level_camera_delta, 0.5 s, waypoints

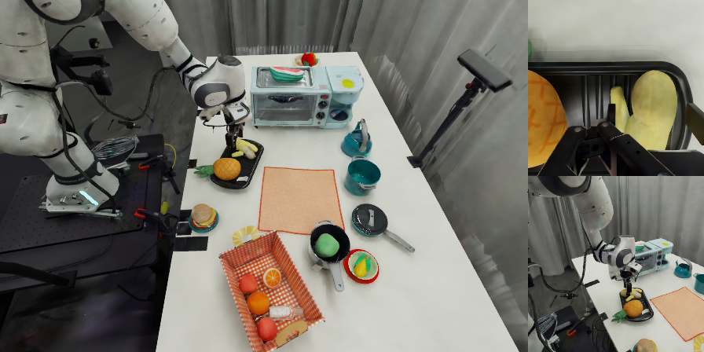R -115 737 747, -3 100 2, 30 -1 95, 71. Camera 793, -1 79 62, 100 1 0

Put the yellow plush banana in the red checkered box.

R511511500499499498499
